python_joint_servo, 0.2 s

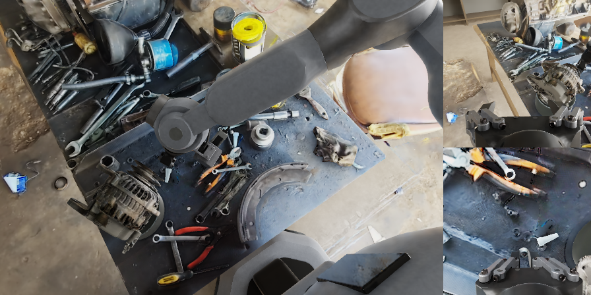R joints -149 -83 94 85 -33 28 -51, 497 96 36, 23 13 -96, -49 87 0, 14. L joints 133 -53 -112 -123 -52 33 51, 296 451 276, 77 -31 -56, -38 -93 0, 90. Camera 211 124 766, 30 -20 -93, -55 -83 1
right.servo_j([-2.594, -1.456, 1.643, 1.476, -0.571, 0.493, -0.896])
right.gripper.move(0.014)
left.servo_j([2.318, -0.929, -1.954, -2.145, -0.909, 0.581, 0.883])
left.gripper.move(0.090)

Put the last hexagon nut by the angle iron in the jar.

right.servo_j([-2.504, -1.385, 1.716, 1.566, -0.407, 0.490, -1.027])
right.gripper.move(0.000)
